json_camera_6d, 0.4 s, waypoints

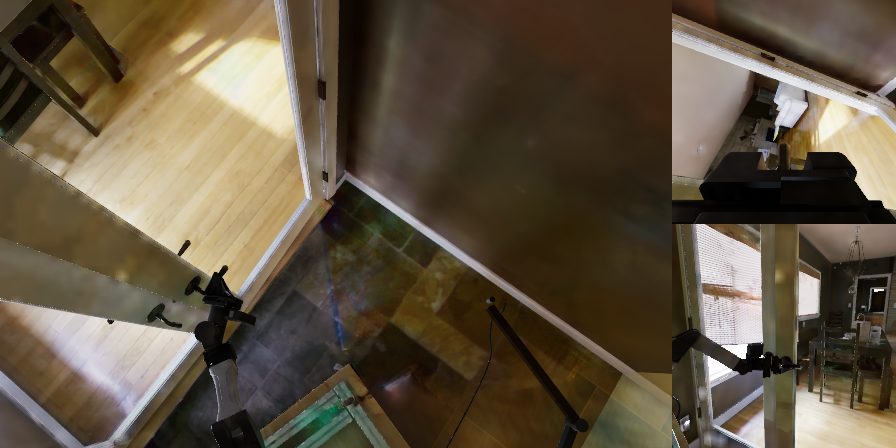R -360 158 1475, 19 -93 31, 30 36 88, 13. Camera 1663, 1 -26 -96
{"arm": {"position": [-0.360, 0.158, 1.475], "rotation": [0.933, 0.074, -0.351, 0.304, 0.357, 0.883], "gripper": 0.013}}

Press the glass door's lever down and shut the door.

{"arm": {"position": [-0.393, 0.138, 1.478], "rotation": [0.909, 0.097, -0.405, 0.344, 0.374, 0.861], "gripper": 0.000}}
